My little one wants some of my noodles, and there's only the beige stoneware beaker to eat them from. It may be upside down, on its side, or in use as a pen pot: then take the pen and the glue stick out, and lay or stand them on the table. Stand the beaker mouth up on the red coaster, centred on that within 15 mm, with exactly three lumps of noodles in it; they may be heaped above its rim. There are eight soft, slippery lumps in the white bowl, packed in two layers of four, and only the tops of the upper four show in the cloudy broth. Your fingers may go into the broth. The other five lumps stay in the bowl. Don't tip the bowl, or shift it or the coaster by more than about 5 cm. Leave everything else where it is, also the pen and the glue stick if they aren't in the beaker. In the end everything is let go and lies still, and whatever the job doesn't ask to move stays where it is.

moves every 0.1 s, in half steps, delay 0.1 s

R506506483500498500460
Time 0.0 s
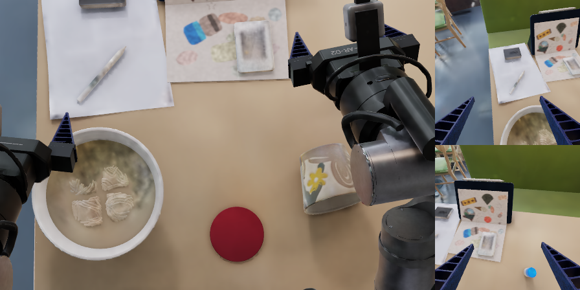C581 R541695322482558579598501521104e560686213 L436698293507559581600502490104e431693185

R513514466500498500460
R525522450498498500460e554508450
R528522442498496500465e568504440
R527526436500494498478
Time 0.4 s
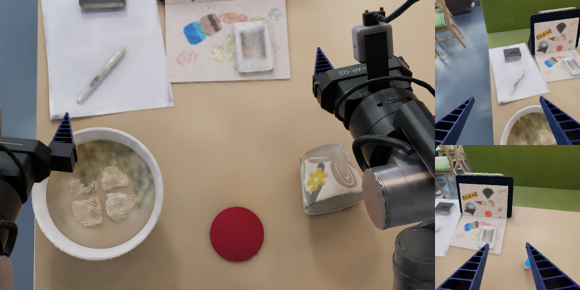C581 R544698315481559579597502523051e565688206 L436698293507559581600502490104e431693185

R514518456500496500492
R519518459498498500500
R523522448500496500500e544494437
R530530437500496500500e550490422
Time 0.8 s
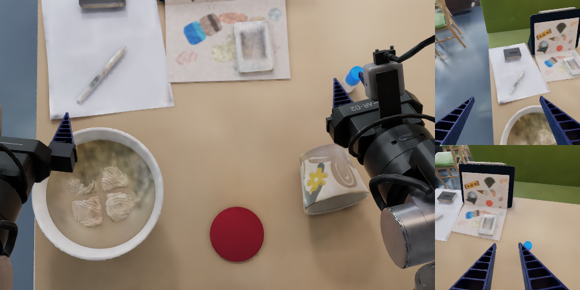C581 R548702305478559578597502526036e571688195 L436698293507559581600502490104e431693185

R518522455
R519520459498498500500
R523524448498496500500
R528534438498496498500
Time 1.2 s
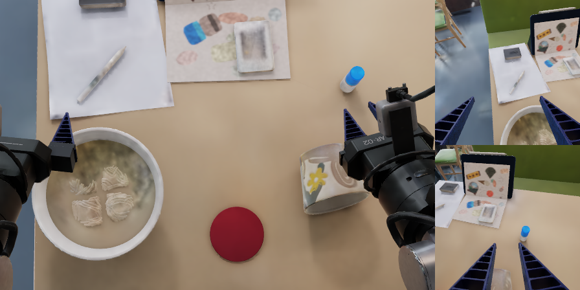C581 R552707294475559576596503529036e577687182 L436698293507559581600502490104e431693185

R519522459
R519524461498498500500
R523528450500496502500
R530538439498496500500
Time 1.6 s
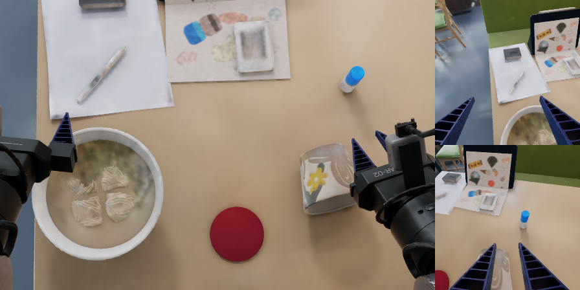C581 R556713285473560575595503532036e579684170 L436698293507559581600502490104e431693185

R520526459
R521528461498498500500
R521534451
R530542443496498499500
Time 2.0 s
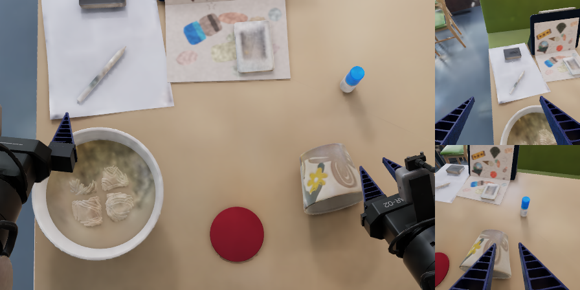C581 R559717277470559575594504535036e581680160 L436698293507559581600502490104e431693185

R521530461
R518524467498498500500
R514522468
R518524469
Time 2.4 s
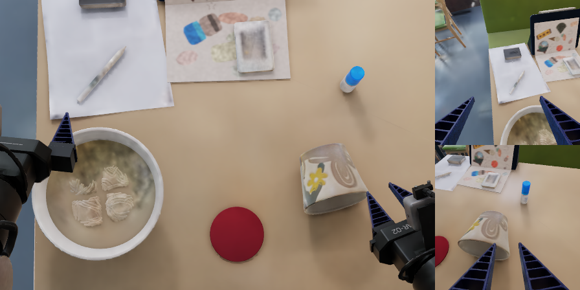C581 R563724267468560573593504537036e582674151 L436698293507559581600502490104e431693185

R513518478498498500500
R509514481
R510512484
R508512487
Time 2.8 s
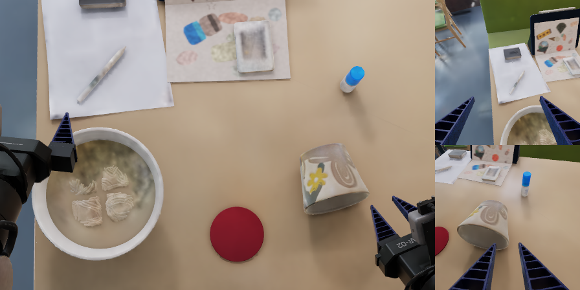C581 R565727262467561572592505538036e583671148 L436698293507559581600502490104e431693185

R507510489
R506510487
R504510487
R505508489
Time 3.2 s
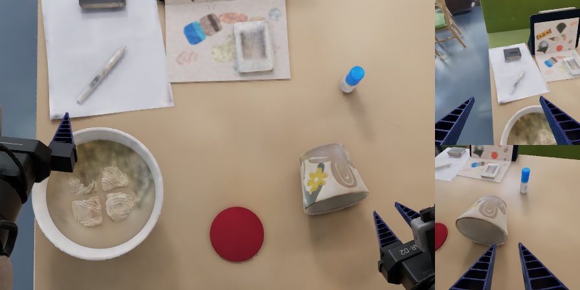C581 R566729260468561572593505538036e583670146 L436698293507559581600502490104e431693185

R501504494
R500502498
R500502500
hold
R488518516
R478534531
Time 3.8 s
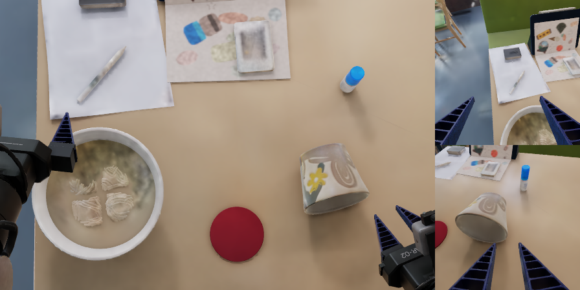C581 R567729259468561572593505537036e582670146 L436698293507559581600502490104e431693185

R481522523
R487518522
R487522526
R485522526
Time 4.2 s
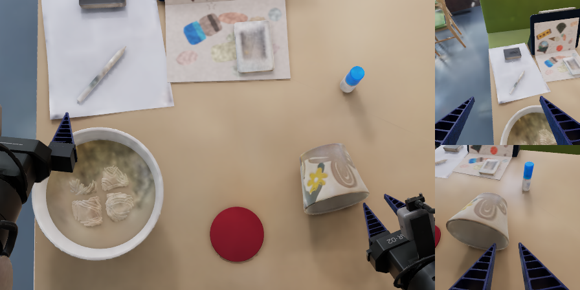C581 R563735265468561572593504538036e581675151 L436698293507559581600502490104e431693185

R489518522
R492514517
R494510515
R494510513
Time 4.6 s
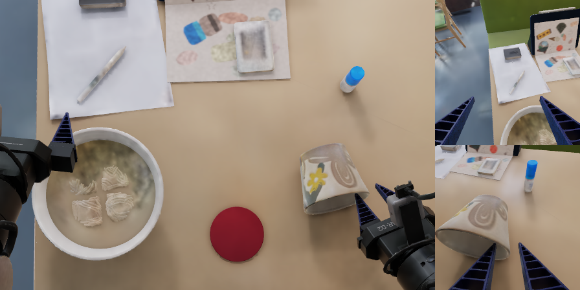C581 R561738269468561572593505538036e579678155 L436698293507559581600502490104e431693185

R493510511
R493510509
R495508511
R495506509
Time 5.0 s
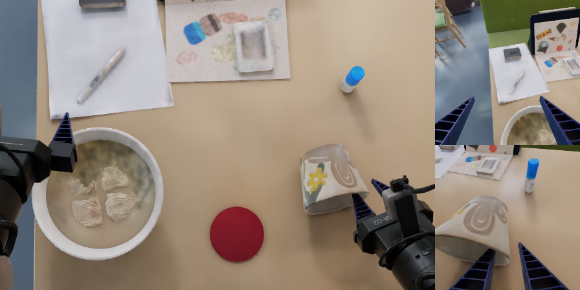C581 R560740271468561572593505538036e579680157 L436698293507559581600502490104e431693185

R499504504
hold
hold
hold
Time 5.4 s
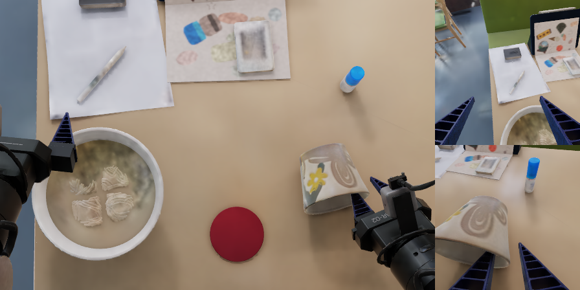C581 R560741272468561572593505537036e578680158 L436698293507559581600502490104e431693185

hold
R498500500502500500464
R498500500502500500463
R500502498500500500478
R500500500500500500495
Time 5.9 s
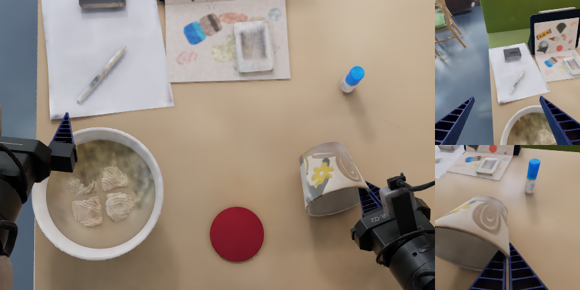C581 R560741272468561573593504538006e578680158 L436698293507559581600502490104e431693185

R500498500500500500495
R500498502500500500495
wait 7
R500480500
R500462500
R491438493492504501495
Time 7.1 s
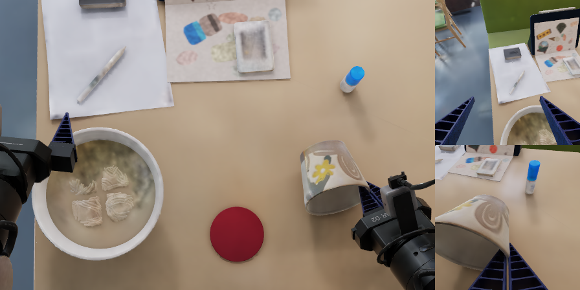C581 R559739272467561572593505538005e578680158 L436698293507559581600502490104e431693185

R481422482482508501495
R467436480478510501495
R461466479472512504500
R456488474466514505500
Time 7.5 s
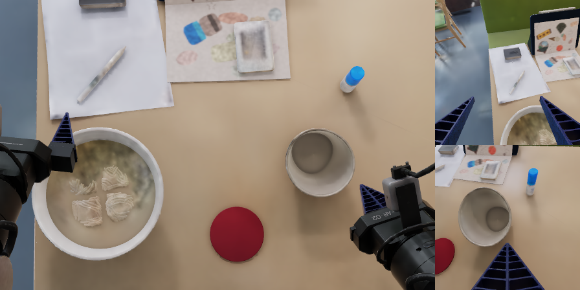C581 R556727268472571564595511529000e578681160 L436698293507559581600502490104e431693185

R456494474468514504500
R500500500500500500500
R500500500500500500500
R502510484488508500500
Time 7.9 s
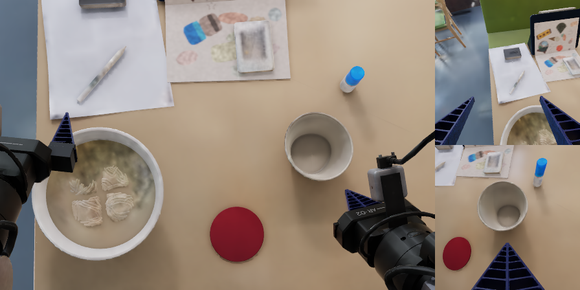C581 R551725266474578557596516521000e576685166 L436698293507559581600502490104e431693185

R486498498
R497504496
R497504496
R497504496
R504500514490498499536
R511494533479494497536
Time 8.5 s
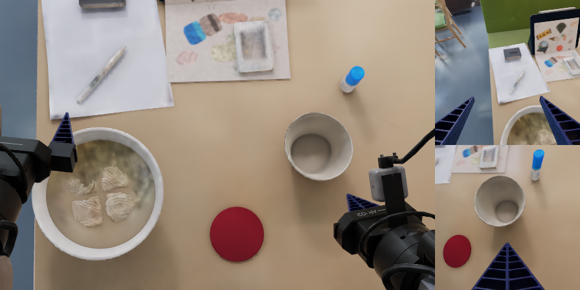C581 R551725265475581553597517519005e577685170 L436698293507559581600502490104e431693185

R520482554475492495525
R520482554475494495506
R517484550479496497500e547464608
R510492529488498498500e547464560
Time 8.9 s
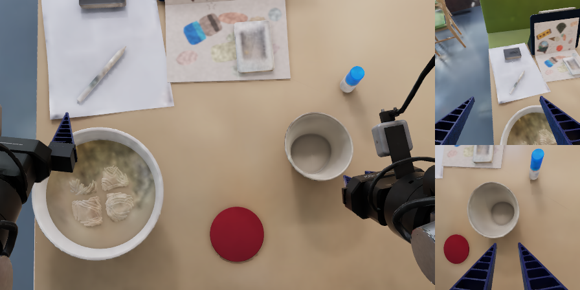C581 R554723274475589537596518521035e583684193 L436698293507559581600502490104e431693185

R511496521489496495500
R505498520488496498500
R507494523490496499500e527464549
R504496516490496499500e536458539
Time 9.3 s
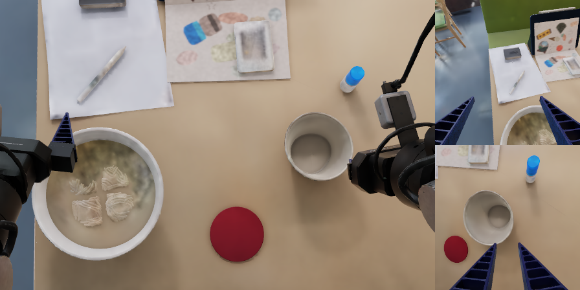C581 R555721279476593529596519521035e589678204 L436698293507559581600502490104e431693185

R510498513492498497500
R504498512492498499500
R504498512492498499500
R504498512494498499500e524462527
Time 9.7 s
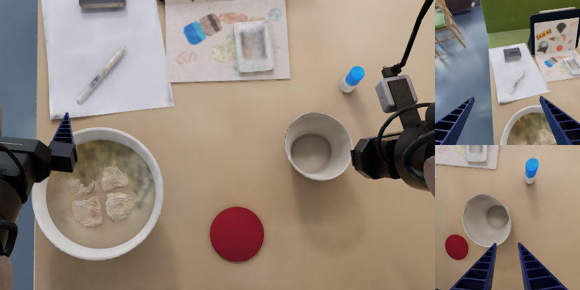C581 R556720282476594523596519522035e593672211 L436698293507559581600502490104e431693185

R505498509494498499500e532458524
R509502505
hold
hold
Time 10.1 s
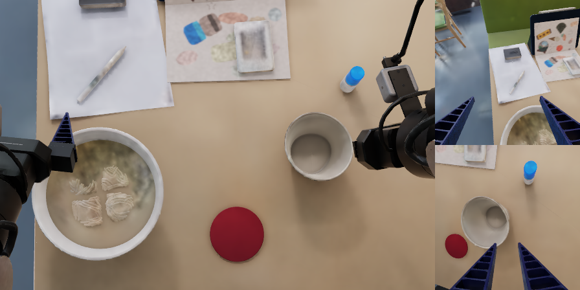C581 R557720284476595520596519522035e596667215 L436698293507559581600502490104e431693185

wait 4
R493528509
R486552516
R487544510
R491536507
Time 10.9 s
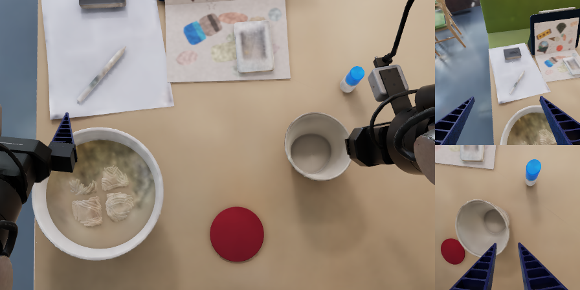C581 R556726286476595520596519522035e594668215 L436698293507559581600502490104e431693185

R493536509e497500505
R491536505e497500505
R495526505
R495522505
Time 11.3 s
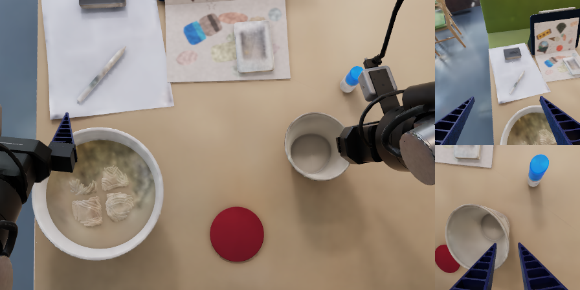C581 R554733287476595520596519522035e592669216 L436698293507559581600502490104e431693185

R497518505
R496516503
R496514503
R496514503
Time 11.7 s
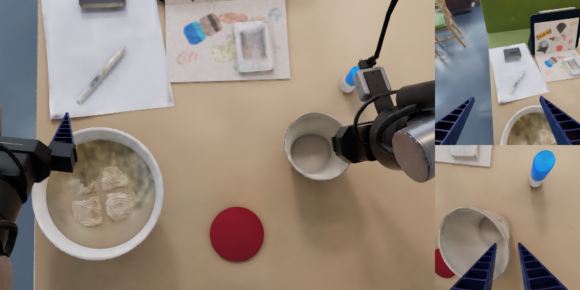C581 R553737288476595520596519522035e591670217 L436698293507559581600502490104e431693185

R496512503
R496510503
R498506502
hold
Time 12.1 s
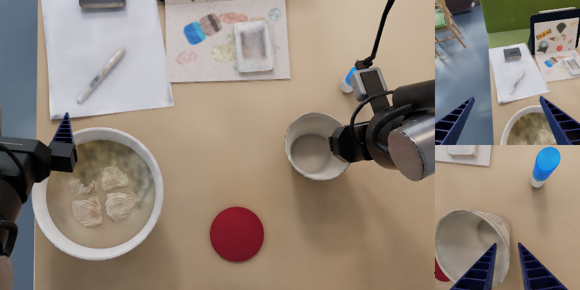C581 R553739289476595520596519522035e590671217 L436698293507559581600502490104e431693185

hold
hold
R500500500500500500465
R500500500500500500465
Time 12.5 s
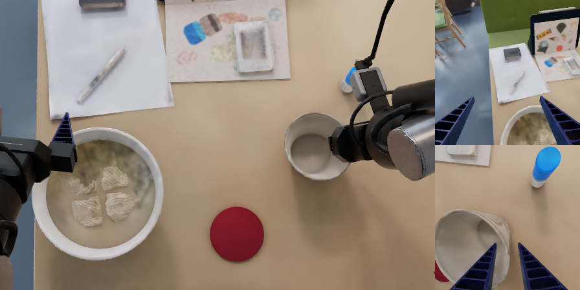C581 R553739289476595520596519522028e590671217 L436698293507559581600502490104e431693185

R500500500500500500479
R500500500500500500496
R500500500500500500496
R500500500500500500496
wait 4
R498484498
R498466498
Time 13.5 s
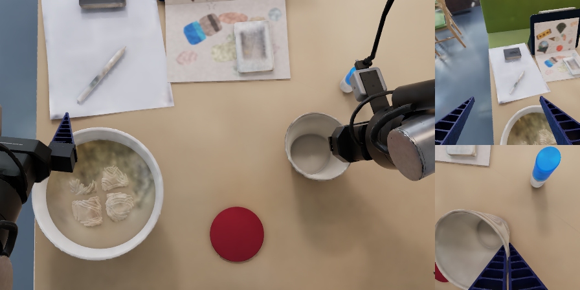C581 R553739288477595519596519522005e590671217 L436698293507559581600502490104e431693185

R478456485502492500496
R460458471502482500496
R457470466500482502496
R458484461500482500495
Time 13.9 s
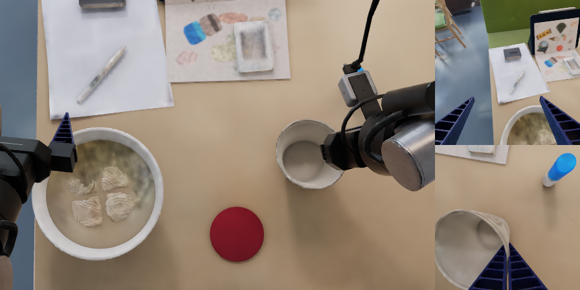C581 R547731284475595518594519529005e591670217 L436698293507559581600502490104e431693185

R451494454500478500496
R449500455500478500496
R449500455500478500495
R445498451502476500496e504496501
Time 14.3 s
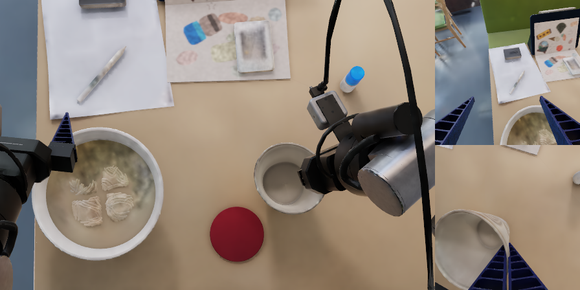C581 R538730276473595514589519542005e591671216 L436698293507559581600502490104e431693185

R447498455502478500496e506492503
R449498455500478500496
R450498457500478502496
R454500460500480502495
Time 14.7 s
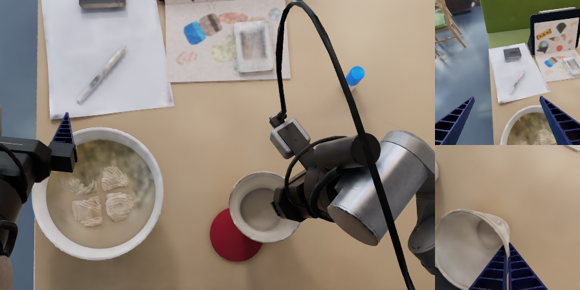C581 R528730267471595511582519554005e590671216 L436698293507559581600502490104e431693185

R470500474500488500496
R479510483500492500496e501494508
R484518488502494500496e505494505
R488520488500494500496
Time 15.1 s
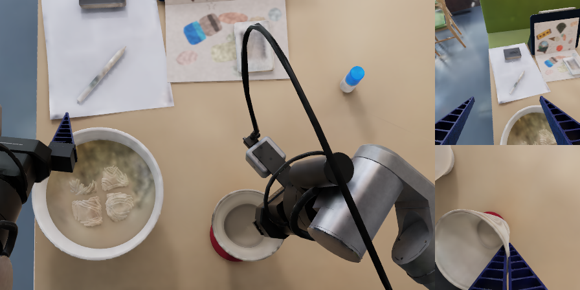C581 R521731261470595508576519562005e589672217 L436698293507559581600502490104e431693185

R491516491500496500496
R493514493500496500495
R493512491
R493512493500498500495
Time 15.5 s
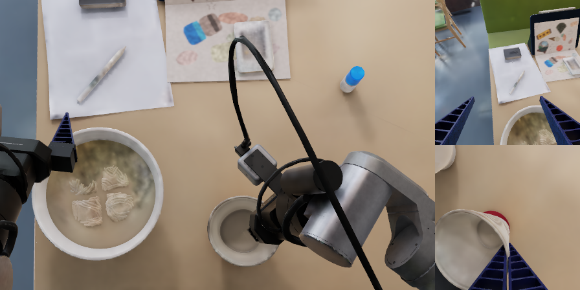C581 R519735259470595507573519565005e588672216 L436698293507559581600502490104e431693185

R493512493
R493512493500496500496
R495508493
R497504496
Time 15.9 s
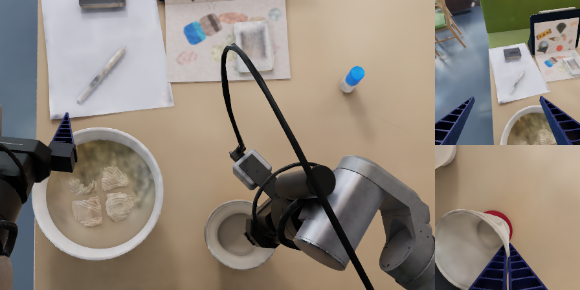C581 R518737258470595507572518567005e588673216 L436698293507559581600502490104e431693185

hold
hold
hold
R498500500500500500525 L505504495494498499460
R500500500500500500525 L511508490488498500460
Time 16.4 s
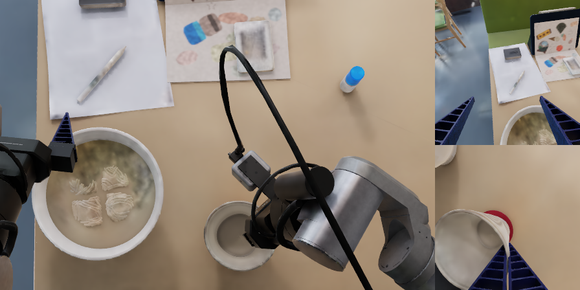C581 R518737258470595506572518567008e588673216 L435699292506560580600502491097e430692186

R500500500500500500518 L526512482478496499471e473490540
L533520473467494498490e468484557
R506484499 L534520471466496501500
R510466497 L535520473466494501500
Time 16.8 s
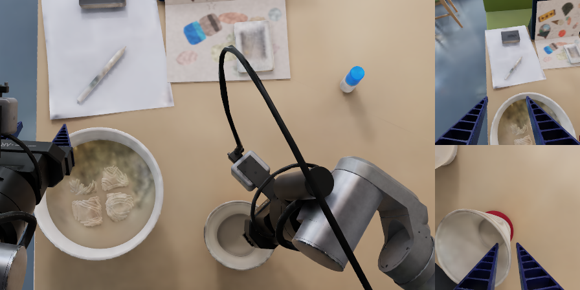C581 R518737258469595506572519567029e588673216 L440703287504574567600499495061e425690195

R516444502 L533518477470494500500e401446568
R523434503 L529514480476496499500e350418569
R523432507 L511520476475498506500e380414565
R532438514504504501500e538454513 L513518480476498503500
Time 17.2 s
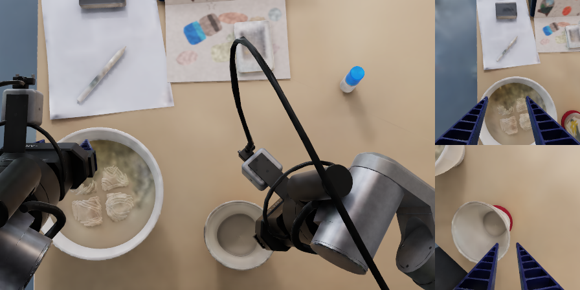C581 R521726257470595506572519567029e592669217 L447706282503586550600497500061e412680209

R541442520506504501500e547446506 L520514481476496501500
R545448522506504499500 L518514481476496501500e477444552
R546456526506504501500 L516514484478496501500
R555462529508506503500 L520516481476496501500
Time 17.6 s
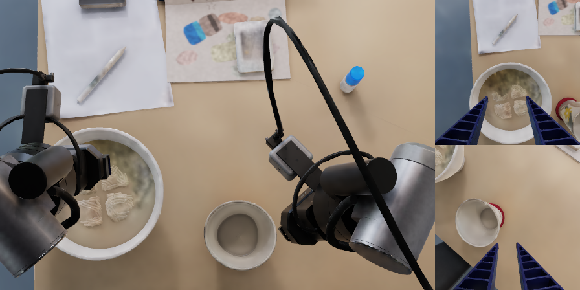C581 R530715261469595509574517565029e599660218 L451709277501594534600497503061e405668219

R555466529508506503500 L522514481476496501500e504462540
R556470528506506501500e535458479 L518514483478494501500
R559474532506506501500e533460477 L518514481478494501500
R561476532506506501500 L521516479476496499500e514476530
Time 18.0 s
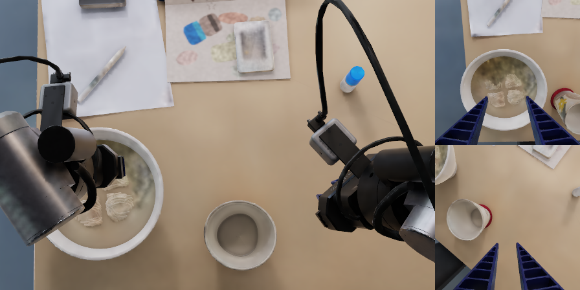C581 R541709266468594515575515564029e606653214 L455712273501598518600498507061e406663226

R556480528506508501500 L518514483478496501500
R552484527506508501500 L514512486482494501500
R543488520504504501500 L516510486484496500500
R535490517504504501500 L510508488486498500500e501472520
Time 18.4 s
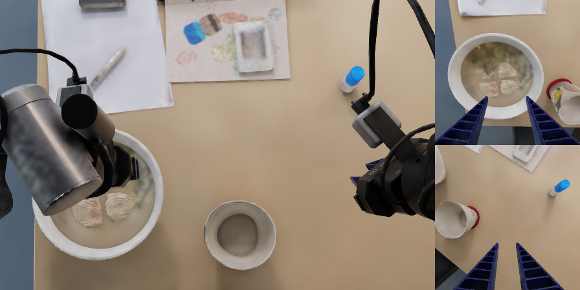C581 R552705272468592521578513561029e611648209 L459715269501600502599499511061e410660231

R528492514 L509506491490498499500e497468519
R515494508 L498504498
R506496503 L505506493492498501500
L509508491488498500500
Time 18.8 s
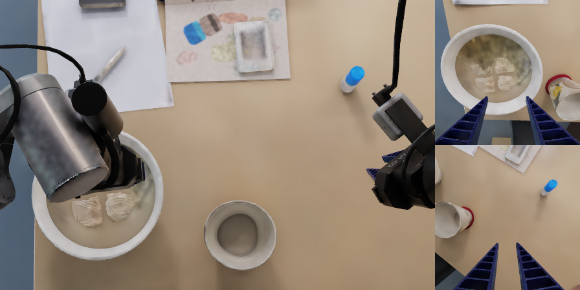C581 R556704274468592522579513560029e612647207 L461716267501600496599499512061e410655234

L511508490488498500500e504472518
L507506493490498501500e499464518
L500504498492498503500
L505506493492498501500
